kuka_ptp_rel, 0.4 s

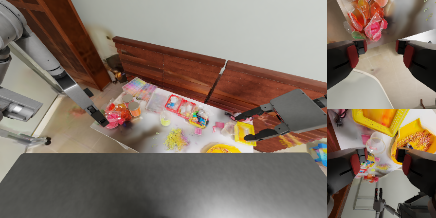R joints 18 17 135 76 138 -70 -106, 403 -482 148, 0 54 -84, -100 -1 0, 106. L joints -156 -65 139 -112 -79 126 -33, 448 370 216, 0 1 -100, -71 -70 -1, 106. Torso joints 526. Base. Head 0 55. Camera 138 2 738, 57 0 -82, 0 -100 0

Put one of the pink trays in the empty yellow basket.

SET_base({forward 11.2, left -16.3, turn_left 1.80})
